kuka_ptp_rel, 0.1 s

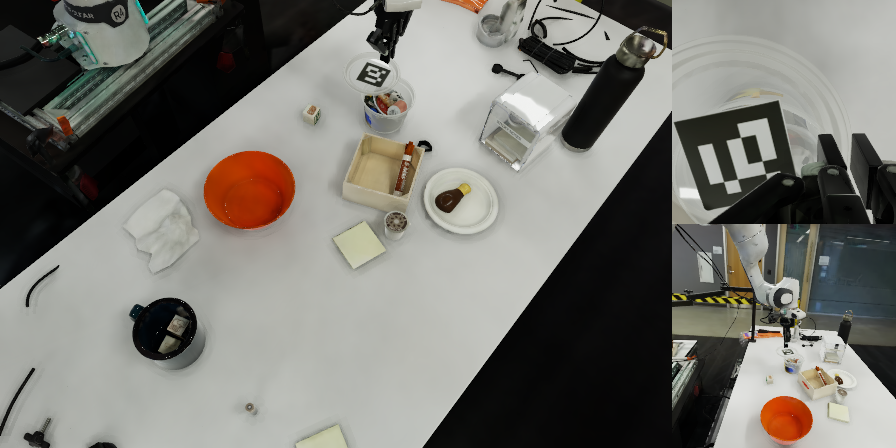R joints 16 26 11 -119 -13 146 41, 524 278 129, 3 -1 -100, 6 100 -1, 11. Camera 886 -445 903, -26 38 -89, 82 57 1

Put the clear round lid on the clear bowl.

PTP_REL {A1 0.05, A2 1.02, A3 -0.16, A4 0.73, A5 -0.17, A6 0.22, A7 0.02}
GRIP(0.4)
